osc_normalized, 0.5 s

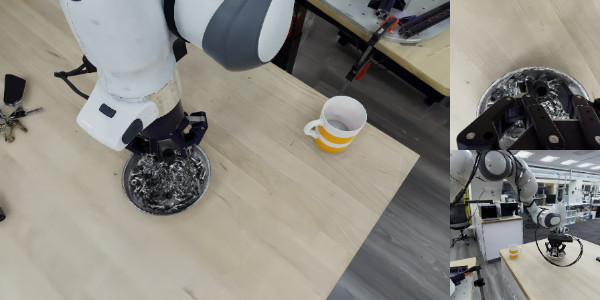R 658 82 38, -2 1 -100, -86 52 3, 37. Camera 759 337 548, -30 -35 -89, -75 66 -1

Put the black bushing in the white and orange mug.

[0.001, -0.004, 0.000, 0.001, -0.003, 0.002, 0.15]
